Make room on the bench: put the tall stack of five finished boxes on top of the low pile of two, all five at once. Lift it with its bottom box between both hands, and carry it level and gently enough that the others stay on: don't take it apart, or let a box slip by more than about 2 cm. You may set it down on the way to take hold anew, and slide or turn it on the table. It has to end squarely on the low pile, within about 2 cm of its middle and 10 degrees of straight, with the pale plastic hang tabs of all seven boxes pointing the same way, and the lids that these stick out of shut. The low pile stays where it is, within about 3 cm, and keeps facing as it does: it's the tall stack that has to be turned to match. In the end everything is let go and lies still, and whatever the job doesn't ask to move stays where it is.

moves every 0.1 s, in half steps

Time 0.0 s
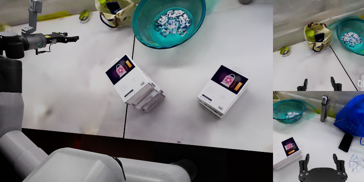C563 R564660301480557579597498526071e547666189 L357658376528581552588501452070e330621263

R496500502500498500500 L501502496
R492500504500496500500 L502504494500502500500
R474502511500488500500 L504512481501508498500
R460502517500482500500e521472488 L505518469504512498500
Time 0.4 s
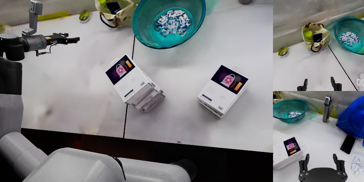C563 R560660302475557579595498531071e549665189 L358659374531580552586500448070e329621260

R438504526503474500500e532462491 L507532450502516497500
R427516528500466497500 L512538440504520495500
R409520535500460497500 L516546428506524495500
R400516541501456498500 L518554419505526496500
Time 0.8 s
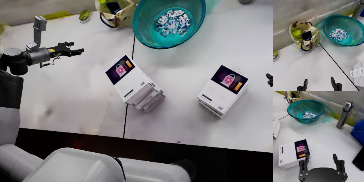C563 R544663309457556571584497554071e555659192 L362666362542576550576500435070e324620249

R393516543501454498495e551452545 L520560415504526495500
R393518543501454498495e555442553 L524558418504526495500
R393528540500454497495 L524560418504526495495
R392528542501454498500 L526560417504526495495
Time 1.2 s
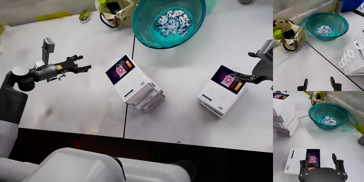C563 R521667317436555553562496579066e564650204 L368676347555571545562501422068e321617237

R390530541502456497500 L526562417504524495500
R389532542504456495500 L531560418504524495500
R385536541504456498500e479528619 L533560422504524495500
R379534542506456502500e461538620 L533560425504524495500
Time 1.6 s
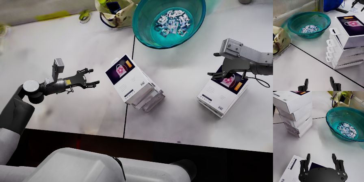C563 R499677324423556531534494594065e563651225 L375686332565566537547504412066e320614232

R380544538504458501500 L536560425504524495500
R379552535504460501500 L538560426504524495500
R380558531503462502500 L541560428504522495500
R384564526502464501500e432512599 L544562431504522495500
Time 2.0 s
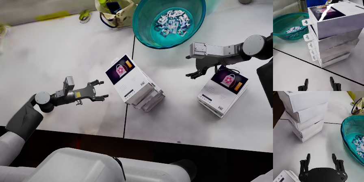C563 R476689330418556510507492599065e551658245 L383697318573563529531507405066e320614231

R392570522502468501500e435502588 L547560433502522494500
R401574519501472498500 L546556437501520496500
R418570514501478498500 L541550448501516496500
R430562508500482500500 L538542456501514496500
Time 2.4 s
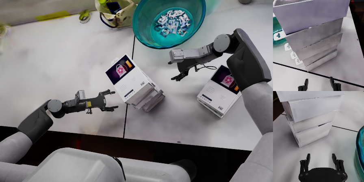C563 R458704333417556495488491599065e538659260 L391707307578560520519508402066e320616234

R452550504500488500500e457490541 L529534467501510498500
R464540501500492500500e472486531 L521526475501508498500
R486526502 L515514484
R490514500498496499500 L507510490
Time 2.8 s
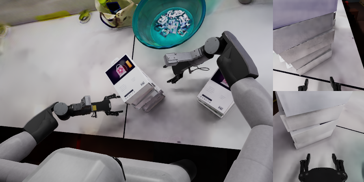C563 R452711333418556491483491598065e532658265 L395711303579559517514509401066e321618236

R494504501 L502506497
L502504497
L502502497
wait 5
R492506494500496500500 L505506506
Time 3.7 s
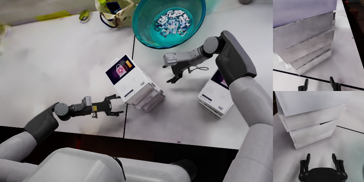C563 R451712333418556490482491598065e530658266 L396712303579559517514509401066e321619237

R483512490501492498500 L513510512
R471520481501490498500 L519514521500498500500
R467522478501488498500 L523516527501496498500
R468522476501490498500e490488513 L523514527
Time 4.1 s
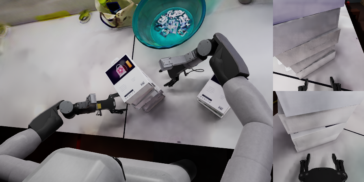C563 R445715329419557484475490596065e527659267 L400715307580558518515509402066e322622240

R471518479501492498500e496486512 L521512523
R485516484501494496500 L516508519
R484508488 L513502520
R480504483 L507500518
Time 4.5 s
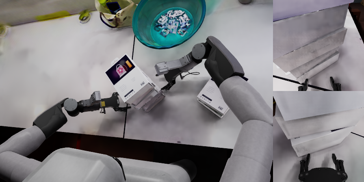C563 R441717326420558482472490595065e527657268 L403717309580558517515509402066e323625243

R478502476500504500500 L502498517502502501500
R477502468501510498500e541500478 L486498512502506501500
R471502456501514498500e550504470 L473496513503512500500
R464502444500516497500 L465496517503516500500
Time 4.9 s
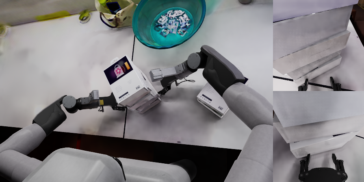C563 R436717321420559491481490598065e533658264 L400717310581558512508509401066e323627245

R458502442500520500500 L462496521503516500500
R453502443500522500500 L464496525504516498500
R453502445498524499500 L465498527504516498500
R453500453500524500500 L470498530501516498500
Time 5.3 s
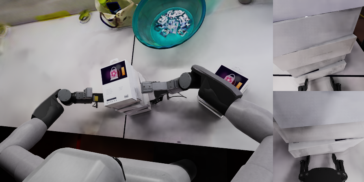C563 R427718313420560506499489599065e538663255 L393717313582557501495509401066e325630249

R452498457500524500500 L475496534501516498500
R458498466499524502500 L483496532503514500500
R463496470499524502500 L490496530503512500500
R474496478499516502500 L496496522501508498500
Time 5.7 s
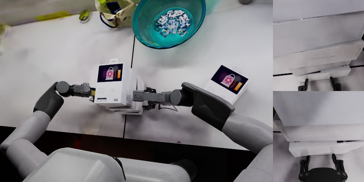C563 R421718308423561520517489598065e538668249 L390717317582556493485510402066e329634255

R480494480499508502500e489522477 L500496517501506498500
R506496499e501510486 L496496512
R520496507500498503500 L492494511
R527498530502494501500 L486496512501496498500
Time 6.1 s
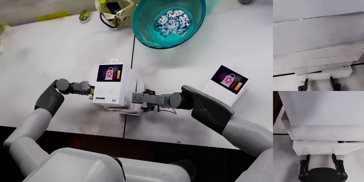C563 R421717307422560520517490598065e538669248 L389717318583556491483510402066e330635257

R526504552501492498500 L484500515501494498500
R515500554503494500500 L488504513500494500500
R507498545503496500500 L492504511e503492510
R501498523 L496500509e503490510
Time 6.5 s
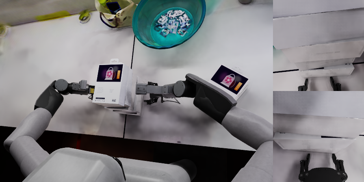C563 R424718315422560517513489599065e537667252 L387717320583555494486510401066e330635258

R500498510 L495498506
L498496506
L499498504
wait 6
R501502498506502499500 L503502502506500499500
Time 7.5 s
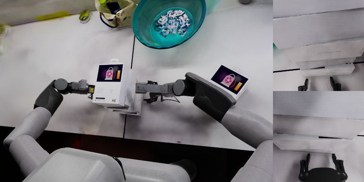C563 R424717316422560518513488598065e536667252 L387717321583555495487511402066e331635259

R501504498511504498500 L505504504511504498500
R500506497514504498500 L504506498511504498500
R497506498514502498500 L503506500511500498500
R498506496511500498500 L502506497511500498500
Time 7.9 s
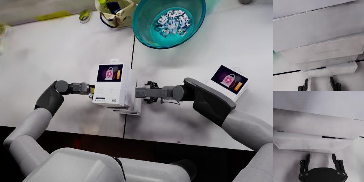C563 R423718316423559525515478596065e537668251 L388718322584555499486520403066e331635258

R500508497508500499500 L501506496511502498500
R504510498 L499506492
R508516496500500497500 L496510489499500502500
R509520494 L495512486
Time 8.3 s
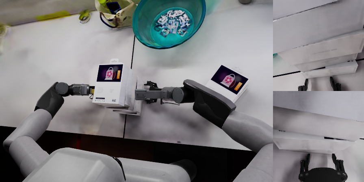C563 R423718316423558527514475596065e537668250 L388718322584554501486524404066e330635258

R512522494496500495500 L495514486495502504500
R512522494496502495500 L495514486496502505500
R512522494496502495500 L495514486
R511522496 L495514486
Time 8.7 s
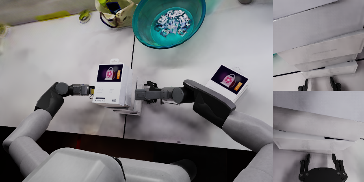C563 R423718316423558527514474596064e537668250 L388718322584554501486524404066e330635257

R511522496 L495514486
R511522496 L495514486
R511522496 L495514486
R511522496 L495514486
R511522496 L495514486
R511522496 L495514486
R511522496 L495514486
R511522496 L495514486
R511522496 L495514486
R511522496 L495514486
R504508495488500499500 L500504490488502503500
R497494498480500503500 L503494492480500503500
R492494501489500502500 L508492499487500500500
